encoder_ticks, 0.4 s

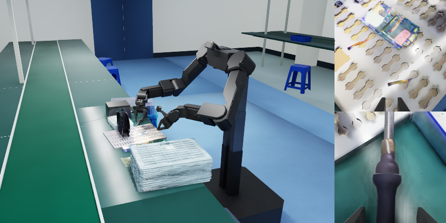R joints -31 30 22 -63 -30 59 46, 495 -221 16, 28 55 -79, 89 -45 1, 43. L joints 44 -33 -80 102 53 30 -37, 444 52 57, 56 -43 -71, -62 -79 -1, 10. Camera 980 1693 795, -32 -88 -34, -94 34 0
1699,2390,2293,1330,1704,2724,2566,43,2543,1673,1143,3211,2647,2386,1622,10

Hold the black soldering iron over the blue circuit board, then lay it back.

1695,2386,2295,1337,1707,2728,2562,43,2546,1672,1148,3219,2647,2386,1619,9
